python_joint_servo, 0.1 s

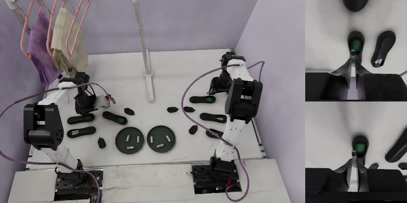R joints -12 122 97 -65 1 81, 402 -359 59, 1 -2 -100, -100 6 -1, 9. L joints -5 102 70 -57 2 77, 314 309 60, 2 -3 -100, -99 -13 -1, 9. Camera -166 -26 967, 50 -1 -86, -5 -100 -1
right.servo_j([-0.217, 2.122, 1.690, -1.133, 0.019, 1.422])
right.gripper.move(0.009)
left.servo_j([-0.085, 1.777, 1.226, -1.003, 0.027, 1.347])
left.gripper.move(0.009)

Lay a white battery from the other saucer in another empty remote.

right.servo_j([-0.214, 2.108, 1.666, -1.119, 0.021, 1.422])
right.gripper.move(0.000)
left.servo_j([-0.086, 1.785, 1.217, -0.972, 0.027, 1.345])
left.gripper.move(0.000)
